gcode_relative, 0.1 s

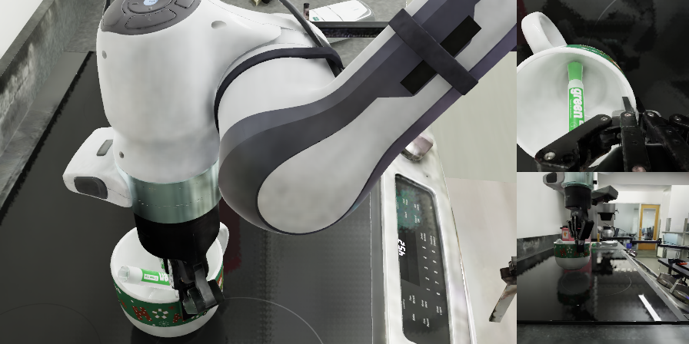R 633 139 90, 0 0 -100, -59 81 0, 6. Camera 512 521 649, 9 -72 -69, -99 -12 0

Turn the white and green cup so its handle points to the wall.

G91 G1 X0.0 Y0.0 Z0.0 A0.0 B0.0 C0.3 S0.0
